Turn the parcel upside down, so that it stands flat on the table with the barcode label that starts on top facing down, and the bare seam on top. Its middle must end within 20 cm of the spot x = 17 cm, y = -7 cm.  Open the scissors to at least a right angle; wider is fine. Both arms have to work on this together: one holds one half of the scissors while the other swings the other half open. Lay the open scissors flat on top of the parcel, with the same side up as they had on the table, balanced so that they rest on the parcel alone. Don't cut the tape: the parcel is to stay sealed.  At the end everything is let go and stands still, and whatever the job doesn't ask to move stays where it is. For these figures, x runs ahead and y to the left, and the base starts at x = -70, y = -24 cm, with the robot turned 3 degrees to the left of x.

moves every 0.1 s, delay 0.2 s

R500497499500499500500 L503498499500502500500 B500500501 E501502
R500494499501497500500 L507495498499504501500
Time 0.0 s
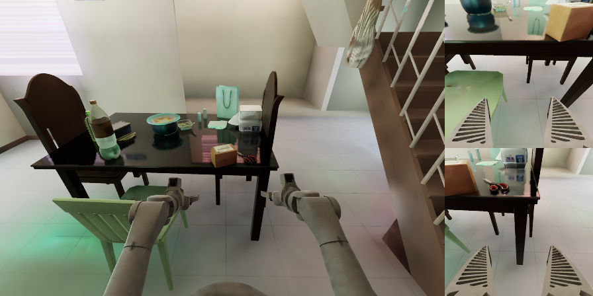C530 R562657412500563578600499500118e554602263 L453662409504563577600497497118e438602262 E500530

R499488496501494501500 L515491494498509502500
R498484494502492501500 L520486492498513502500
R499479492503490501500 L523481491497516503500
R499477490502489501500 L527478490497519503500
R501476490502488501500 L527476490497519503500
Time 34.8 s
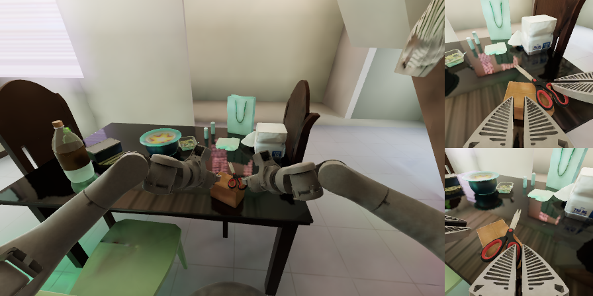C530 R523628401471562573593500537009e606587282 L495622398535561571590500455019e404578286 E500530

R488500499499503501492 L503499503
R493498501 L502500501
R493499500 L502500501500499500500e500497504
R494499500500502500492 L502500501e500497504
R494499500e486509499 L502498502
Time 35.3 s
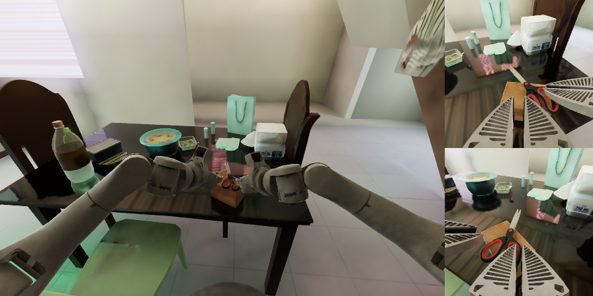C530 R518628400474562574595501533009e599591283 L497623398535561571590500456019e404579287 E500530

R492499500500502501492e485509498 L501499502
R493502500 L502500502
R495501500 L502499502
L501498502
L500497502
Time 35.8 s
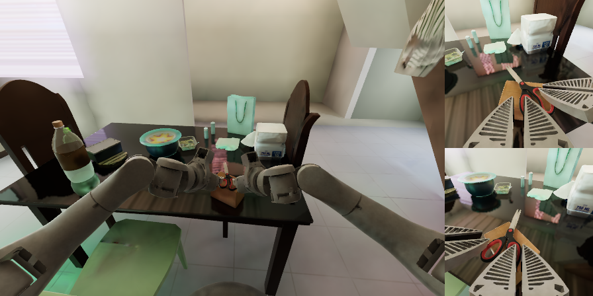C530 R515628400476562574595501530009e595593283 L497624398535561571590500456019e405579287 E500530

L500497502
L500498502
L500499501
L500499501
hold
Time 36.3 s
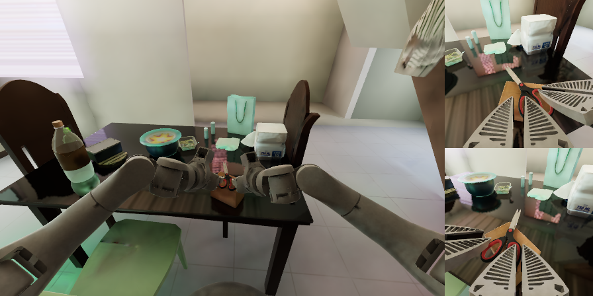C530 R515628400476562575595501530009e594594283 L498624398535561572590500457019e405579287 E500530

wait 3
L502504500499498500500
L503508501499496499500
L504510500500496499500
L502510500
L501509500
L500507500
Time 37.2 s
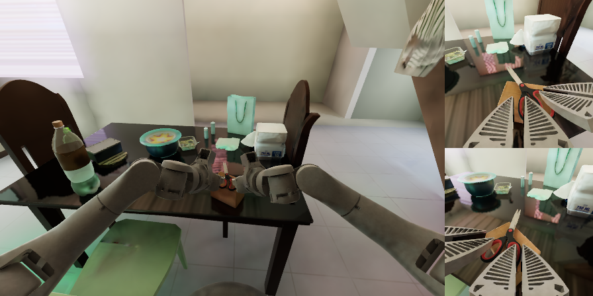C530 R515628400476562575595501530009e594594283 L498626399532560573592499460019e407581288 E500530

L501507500
L501508500e505506497
L501508500e505507497
L501507498
L500504498
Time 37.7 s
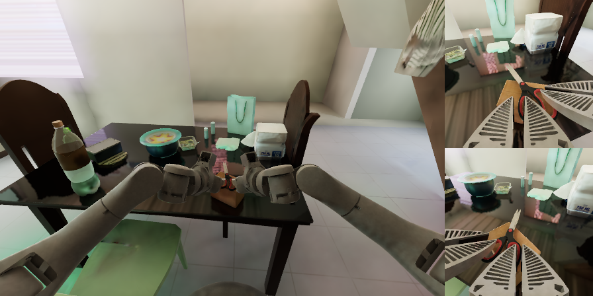C530 R515628400476562575595501530009e594594283 L499629400532560574592499461019e408582287 E500530

L499503499
L499502499
L499502499
L499502499
L499502499
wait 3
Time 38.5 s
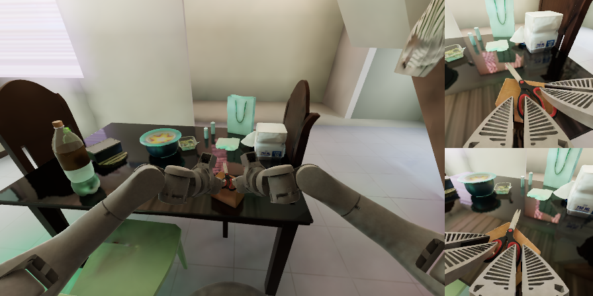C530 R515628400476562575595501530009e594594283 L499630400532560573592499461019e409583287 E500530

hold
L500500500500500500481
L500500500500500500481
L500500500500500500493
L500500500500500500493
L500500500500500500493
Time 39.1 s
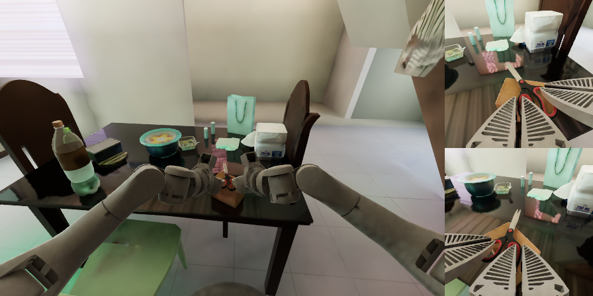C530 R515628400476562575595501530009e595593284 L499630400532560573592499461008e408582286 E500530

R501500501500499500492 L499500500500502500493
R502500501500497500492 L499500501500504500493
R504500503500491500492 L497500502500508500493
R505500504500487500492 L496500503500512500493
R507500505500484500492 L495500504500515500493
R508500506500482500492 L494500505500517500493
R508500506500481500492 L493499505500518500493
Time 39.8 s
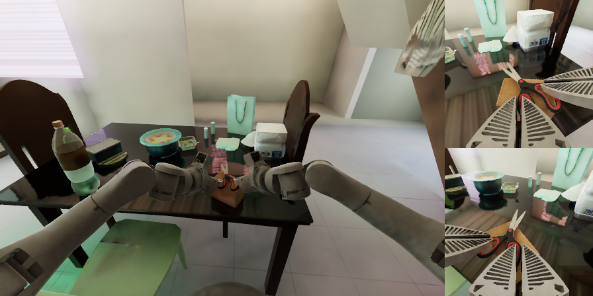C530 R516629401466562571591501542009e601589284 L498631400541561568586499449007e403577287 E500530

R507499508500482500492 L493497506500517500493
R506497509500482500492 L494496508500517500493
R506496510500482500492 L495495509501518499493
R506495511501482501492 L496493511501518499493
R505494512501482501492 L496493511501517499493
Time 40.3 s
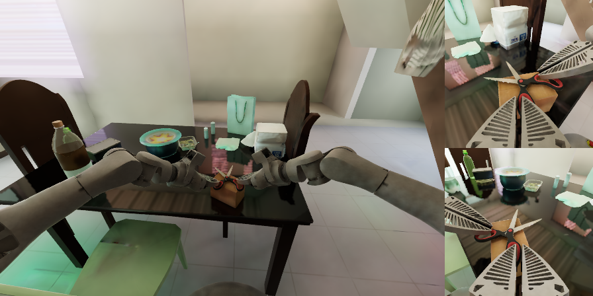C530 R519631404445563555572501570009e610579288 L495633402559562552566499425007e396563291 E500530

R504494512501483501492 L497492512502516499493
R502494512501485501492 L497492512502514500493
R502495510500490500492 L498493510501510500493
R501496508500492500492 L499495508501507500493
R501499506500492500492 L499498506501507500493
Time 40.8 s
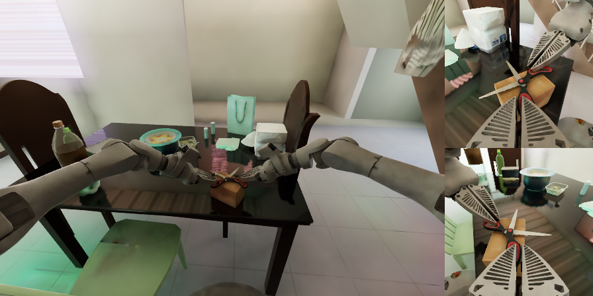C530 R520631407431562537548502588009e607573297 L494633404572561533543498410007e399556300 E500530

R501500505500493500492 L499499505501506500493
R501500504501496500492 L499498505501504500493
R501502502500498500492 L500500503
R501503500 L500501501
R501502500 L500501500
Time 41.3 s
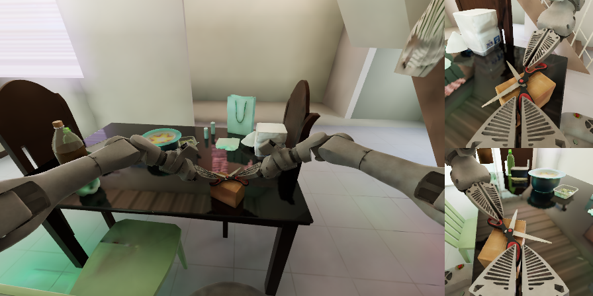C530 R520631410428562530539501592009e602571303 L494633406575561527535499406007e403555305 E500530

hold
R501502499
R501501499
R501501499
hold
hold
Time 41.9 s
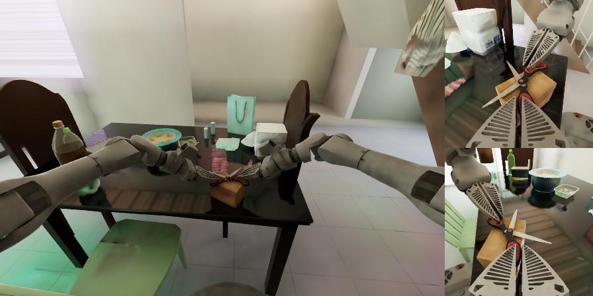C530 R520632410427562529538501592009e602572303 L494634407575561527535499406007e403555305 E500530

R500501499500500500514 L500499500500501500514
R500501499500500500508 L500499500500500500508
R500501500500500500507 L500499500500500500506
R500500500
hold
hold
